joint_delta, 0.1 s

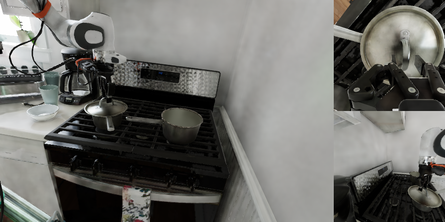R joints -53 -7 46 -136 4 133 16, 489 -63 165, 1 0 -100, 44 90 0, 42. Camera -107 -603 480, 85 34 -41, 41 -91 10

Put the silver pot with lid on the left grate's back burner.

R500501499499502497497499
